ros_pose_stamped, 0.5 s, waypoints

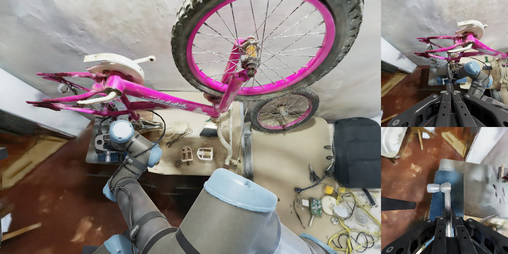R 462 332 94, -7 40 -91, 99 17 0, 13. L 376 364 581, 48 0 -87, 1 -100 0, 0. Camera 348 -30 923, 28 3 -96, 4 -100 -2
right_pose: {position: {x: 0.4617, y: 0.3324, z: 0.0942}, orientation: {x: -0.631, y: -0.748, z: -0.133, w: 0.160}}
right_gripper: {position: 0.0130}
left_pose: {position: {x: 0.3764, y: 0.3641, z: 0.5815}, orientation: {x: 0.968, y: 0.005, z: 0.250, w: 0.001}}
left_gripper: {position: 0.0000}

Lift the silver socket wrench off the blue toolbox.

right_pose: {position: {x: 0.4653, y: 0.1466, z: 0.1123}, orientation: {x: -0.631, y: -0.747, z: -0.134, w: 0.160}}
right_gripper: {position: 0.0000}
left_gripper: {position: 0.0004}
